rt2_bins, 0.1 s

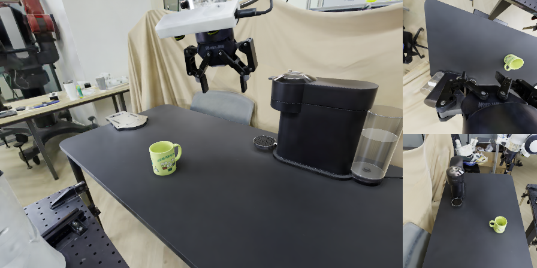R 458 -113 335, 19 -2 -98, -33 94 -9, 84. Camera 89 -421 472, 61 65 -45, 71 -71 -6

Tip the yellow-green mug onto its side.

0 131 139 120 133 130 154 15
